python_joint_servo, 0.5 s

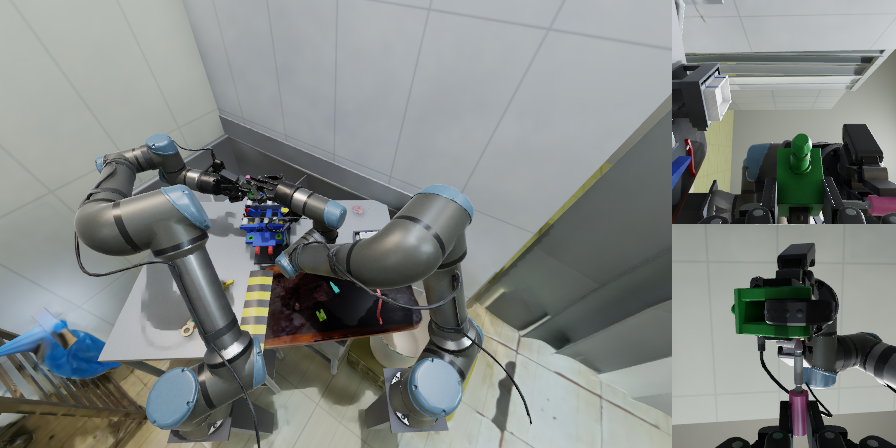R joints -43 -117 -107 45 103 179, 554 182 386, 49 87 -1, -87 49 -1, 12. L joints -65 -130 -62 -166 41 88, 583 209 315, -25 -97 0, 1 -1 100, 32. Camera -92 -51 951, 63 -4 -77, -4 -100 2
right.servo_j([-0.750, -2.040, -1.872, 0.790, 1.791, 3.132])
right.gripper.move(0.012)
left.servo_j([-1.126, -2.277, -1.080, -2.902, 0.721, 1.544])
left.gripper.move(0.032)

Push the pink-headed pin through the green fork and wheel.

right.servo_j([-0.751, -2.048, -1.874, 0.800, 1.792, 3.132])
right.gripper.move(0.000)
left.gripper.move(0.000)
